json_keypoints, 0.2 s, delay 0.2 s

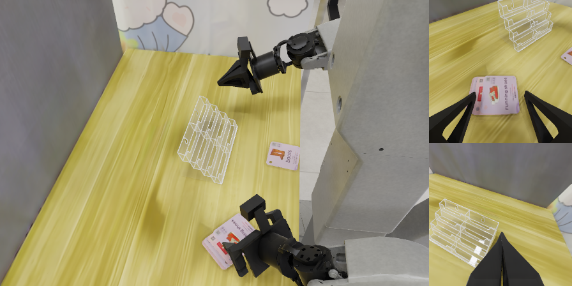R 359 -185 130, 90 19 -39, 27 -95 15, 0. L 274 178 40, 56 -55 -62, -70 -71 -1, 89. Camera 290 517 740, 8 -63 -77, -99 -12 0
{"right": {"points": [250.8, -208.1, 176.8, 356.3, -175.6, 128.5, 361.7, -194.6, 131.6]}, "left": {"points": [206.6, 244.2, 114.9, 235.6, 139.8, 39.8, 312.4, 217.2, 41.1]}}

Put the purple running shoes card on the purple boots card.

{"right": {"points": [250.8, -207.9, 176.7, 356.2, -175.3, 128.5, 361.6, -194.3, 131.6]}, "left": {"points": [213.4, 241.7, 101.1, 241.0, 136.7, 26.1, 319.3, 214.0, 27.3]}}
